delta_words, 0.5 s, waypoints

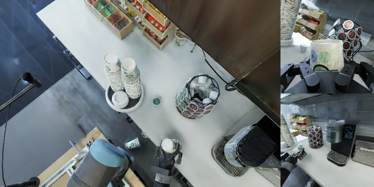R 145 1131 69, 24 0 97, 88 -42 -22, 69. Camera 1240, -1 96 28, 100 1 0

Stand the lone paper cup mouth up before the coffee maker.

R up 25 tipnear 4 tipright 18 close 1
